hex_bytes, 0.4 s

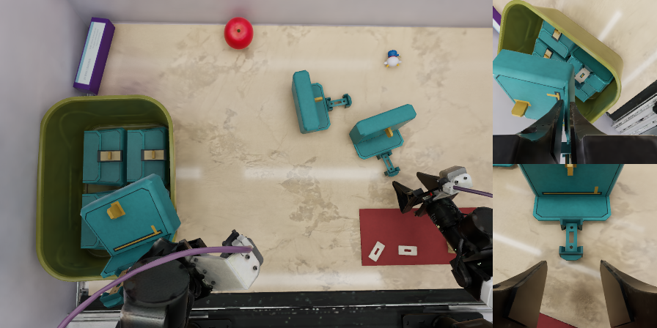R 423 799 57, -32 45 84, 93 0 36, 62. L -101 519 -63, 5 84 54, 49 46 -74, 3. Camera 870, 4 99 12, 100 -4 0

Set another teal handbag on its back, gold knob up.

7FD80280280080080047674463C8848A173248BFFF
